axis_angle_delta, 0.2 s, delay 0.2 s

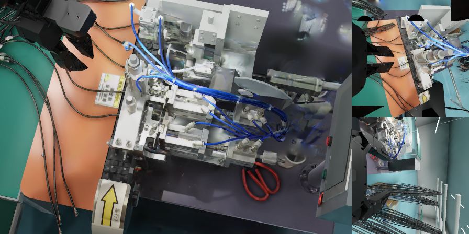R 271 -235 224, 96 13 -25, 13 -99 0, 108. L 457 395 71, 7 -30 -95, -100 0 -8, 19. Camera 164 41 1114, 25 13 -96, 46 -89 0

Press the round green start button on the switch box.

left position: -7.1 0.9 -0.7; rotation: 0.05 -0.01 -1.00 29.7; gripper: 2.0
